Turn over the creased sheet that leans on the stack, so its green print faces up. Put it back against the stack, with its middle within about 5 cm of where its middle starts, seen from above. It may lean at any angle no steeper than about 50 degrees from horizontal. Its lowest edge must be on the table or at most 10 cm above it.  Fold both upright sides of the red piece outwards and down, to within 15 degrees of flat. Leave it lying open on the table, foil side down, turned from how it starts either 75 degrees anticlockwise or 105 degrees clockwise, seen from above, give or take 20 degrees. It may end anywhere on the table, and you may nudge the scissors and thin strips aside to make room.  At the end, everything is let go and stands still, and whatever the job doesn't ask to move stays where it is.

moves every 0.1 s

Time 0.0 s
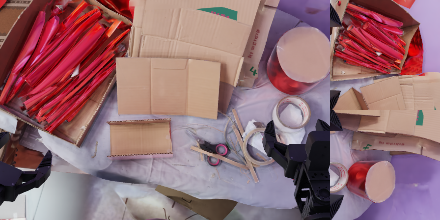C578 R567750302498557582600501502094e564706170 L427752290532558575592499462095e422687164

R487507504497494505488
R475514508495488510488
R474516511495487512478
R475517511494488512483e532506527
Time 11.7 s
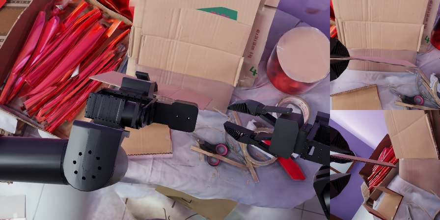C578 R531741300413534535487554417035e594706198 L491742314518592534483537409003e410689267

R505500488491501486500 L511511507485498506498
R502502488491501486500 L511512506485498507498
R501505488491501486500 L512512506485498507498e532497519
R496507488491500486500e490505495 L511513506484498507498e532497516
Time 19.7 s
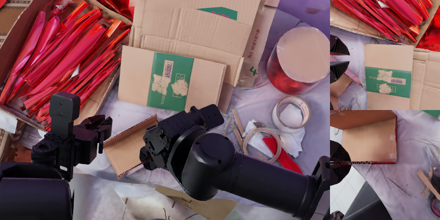C578 R488775279469593481552500414003e576702246 L465758300535578552593476472009e440711192

R509501500500482499497 L493505483500485493491
R508501499500483499497 L494506482499488495491e491485471
R507501501500483500497 L497507484498495499500
R507501501500483500497e501485518 L502507486
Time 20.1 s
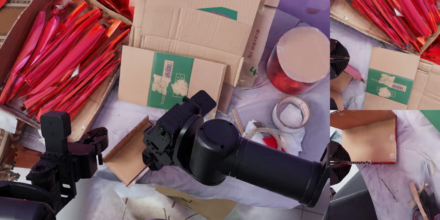C578 R491775278475593474572500431003e576698252 L464761294533577555594471485000e437706182

R507500503500483500497e499485519 L508505489
R505499503501482500497 L511505489499500500500e488494492
R505500505500483500497 L513505490e485495496
R504500506500483500497 L512507490498501501500
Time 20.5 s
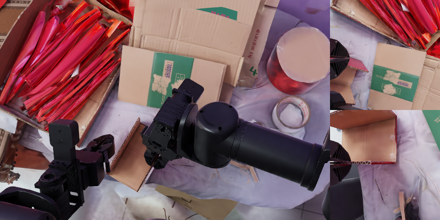C578 R493775278483593468588500453003e574693258 L468762290532577555595471485000e434704179

R504500509500483500497 L515506490
R503500509500482500497 L515505492498501500500
R503501510500483500497 L514505492e488498500
R503502509500483500497 L514505492e484498500
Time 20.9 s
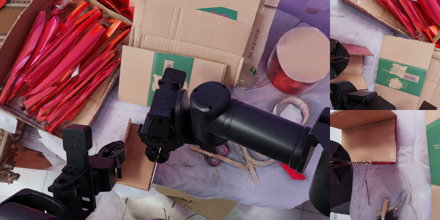C578 R494776281492593465598500479003e568689264 L474764287533578553594471485000e432704179

R502501506500491499497 L513516496498501501500
R501500504 L515525500496502500500
L514526505497501500500e492510520
L513525506497501501500e489510520
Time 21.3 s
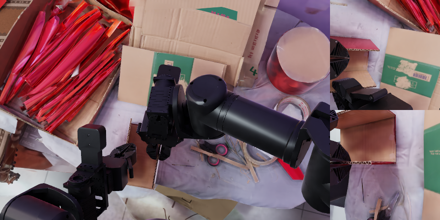C578 R495776282495594465599499483003e565688265 L479773287533580549594470485000e430706183

R499498499 L496520504497501504500
R499498499 L483511505498501506500
R499499500 L475507506499501509500e482502513
L474506505499501511500e481502514
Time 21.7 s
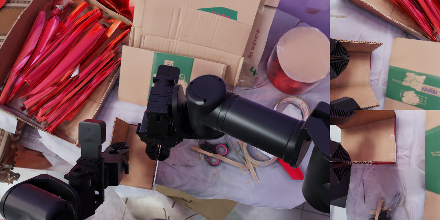C578 R494776282495593465599499483003e565687265 L472779289525585547597480485000e426707189

Re501496503 L485504503500501507500
Re500496503 L491505502499501507500
L488509502499500510500
L489508503499500509500e492503512
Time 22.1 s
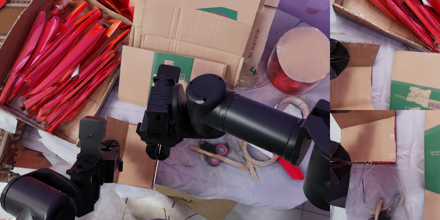C578 R494776282495593465599499483003e565687266 L467781290514588546599492485000e424708192

L495505501499501505500e489501510
L495505503
L497506501
L496506500
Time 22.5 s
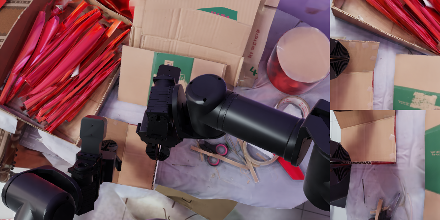C578 R494776282495593465599499483003e565687266 L465784290512588545599494484000e420708194

L497506500
L497506500e490498504
L497506500e489498505
L497505501
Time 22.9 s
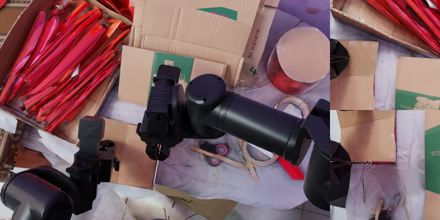C578 R494776282495593465599499483003e565686266 L463786290512588545599495484000e418708195

L499502500
hold
hold
hold
L500502500
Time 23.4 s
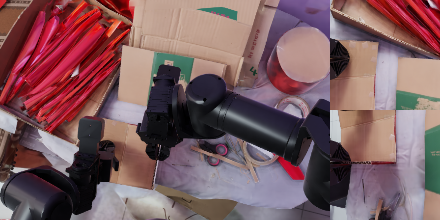C578 R494776282495593465599499483003e565686266 L463786290512588545599495484000e417708196

L500504500
L500505500
L500505500
L500505501
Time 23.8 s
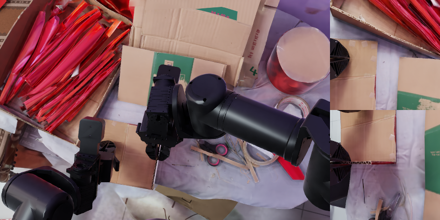C578 R494776282495593465599499483003e565686266 L463788291512588545599494484000e417708196

L500505500
L500500500
L500500500
hold
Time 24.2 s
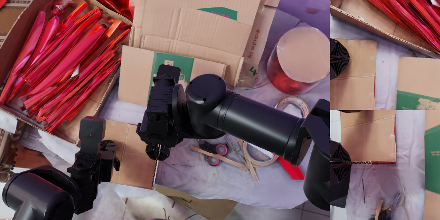C578 R494776282495593465599499483003e565686266 L464788291512588546599495484000e417708196

hold
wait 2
R506501499500500500518
R512501498500500500518
R520502498500500500524
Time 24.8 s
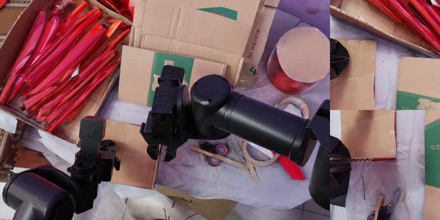C578 R497776282494593465599500483018e568686265 L464788291512588545599495484000e417708196

R524503497500500500515
R528509496500500500509
R530514494
R526520494 Le493498502
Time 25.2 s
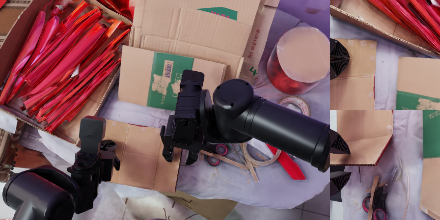C578 R508780280494593465599500483029e576687263 L464788291512588545599495484000e417708196

R520524496 Le493498502
R513521497
R509516499
R503508499
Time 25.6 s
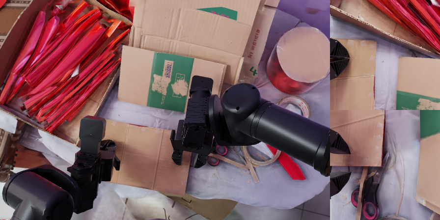C578 R513787279494593465598500483029e577688262 L464788291512588545599495484000e416708197

R501503499
R503480499 L501483495
R507459499500499502500 L502467491
R520453501502500509535 L496458492506499496528
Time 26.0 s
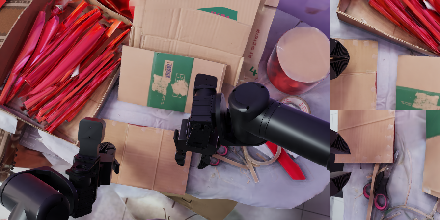C578 R515777278491593465599503483034e585685260 L464780289513588546599494484002e415705193

R533458498503500515535 L487458493511499493528
R541462495503500516540 L479462488512499494540
R540461495503500516540 L478463488512498493540
R524477498502500509529e529491479 L483473489508499494540
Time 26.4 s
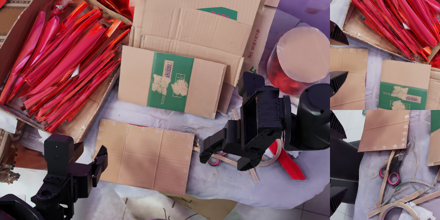C578 R530762276471591469595525483082e607676251 L456765286521577560598486484050e405692180

R508493501501500502517e507502491 L488483493505499497540
R497500497499499501506 L493487497504499498537
L496490497503500498525
L497491498503500498513
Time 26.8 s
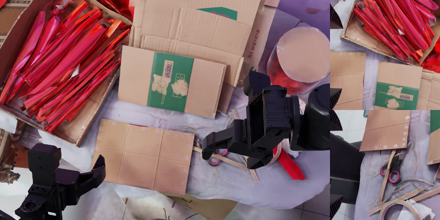C578 R531761276470590468595526484095e608677249 L453760284522573564597484484092e402685174

L497492499503500498500
L498492499
L498493500502499499500
L499492501503499498500
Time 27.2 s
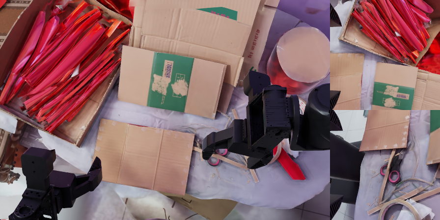C578 R531761276470590468595526484094e608677249 L451758283523571567597483484095e402682172

L499494500
L499496500
L501496501
L502497501
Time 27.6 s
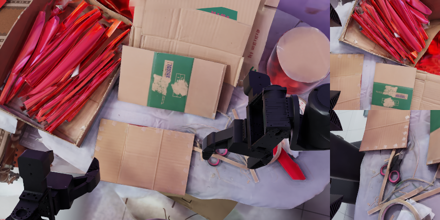C578 R531761276470590468595526484094e608677249 L450757283523570567597483484095e401680171

L503497502
L502498502
L502498501
L502498501
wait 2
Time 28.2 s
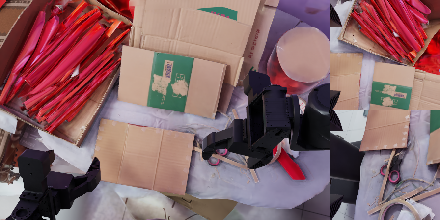C578 R531761276470590468595526484094e608677249 L451757283524570567597483484095e401680171

hold
hold
hold
hold
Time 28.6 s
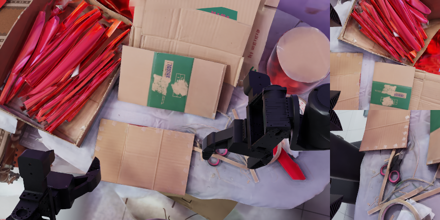C578 R531761276470590468595526484094e608677249 L451757283524570567597483484095e401680172

hold
hold
hold
hold
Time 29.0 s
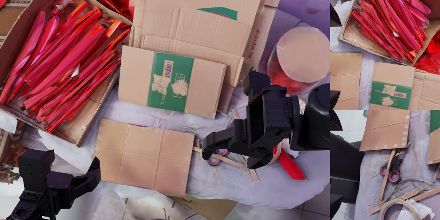C578 R531761276470590468595526484094e608677249 L451757283524570567597483484095e401680172

hold
hold
hold
hold
